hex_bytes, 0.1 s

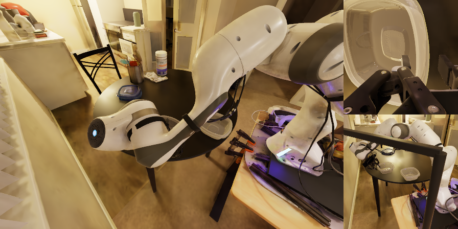R -68 501 347, 31 80 52, -40 60 -69, 39. Camera 555, 1 69 72, 100 -2 0

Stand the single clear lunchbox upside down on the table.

8047FC7FF8008008008BF
